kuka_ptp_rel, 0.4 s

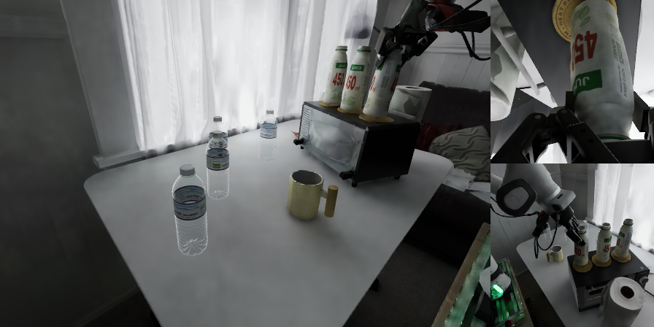R joints -10 -30 -26 -152 -26 155 20, 416 -277 363, 42 -27 -87, 57 82 1, 56. Camera 109 497 399, 69 -58 -44, -63 -78 3

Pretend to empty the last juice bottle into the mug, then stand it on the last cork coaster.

PTP_REL {A1 -0.13, A2 0.01, A3 0.24, A4 0.07, A5 0.43, A6 -0.28, A7 -0.38}
GRIP(16.0)
